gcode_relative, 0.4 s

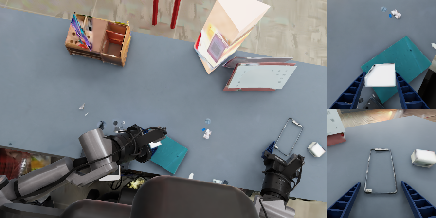R 310 -475 11, 80 -34 -49, -40 -92 -1, 84. L 258 32 72, 33 -49 -81, -83 -56 0, 56. Camera 149 36 1037, 23 -3 -97, 16 -99 7

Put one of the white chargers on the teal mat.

T1 G91 G1 X0.6 Y-2.2 Z29.6 A0.3 B-0.1 C-0.3 S86.4
T2 G91 G1 X-4.3 Y-1.9 Z-28.4 A0.3 B0.2 C-0.4 S38.1
